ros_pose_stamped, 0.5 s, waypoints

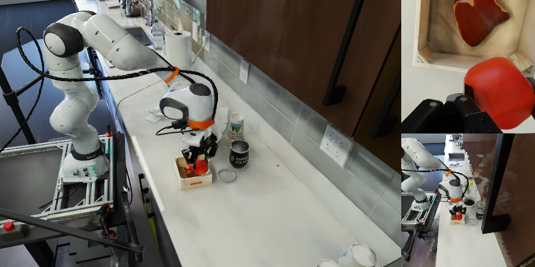R 446 -265 120, 0 1 -100, 99 15 0, 47. Camera 260 -1049 925, 18 76 -63, 97 -23 0
pose: {position: {x: 0.4462, y: -0.2648, z: 0.1200}, orientation: {x: -0.651, y: -0.759, z: -0.003, w: 0.001}}
gripper: {position: 0.0474}

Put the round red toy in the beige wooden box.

pose: {position: {x: 0.4362, y: -0.2245, z: 0.0796}, orientation: {x: -0.697, y: -0.717, z: -0.001, w: 0.002}}
gripper: {position: 0.0072}
